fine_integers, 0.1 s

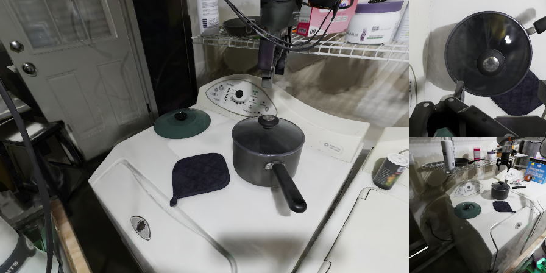R 627 -218 269, 1 -1 -100, -97 -25 -1, 88. Camera 200 -460 449, 53 63 -57, 73 -68 -8
62665,-21827,26934,24789,-19236,220,8800

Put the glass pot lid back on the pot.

done
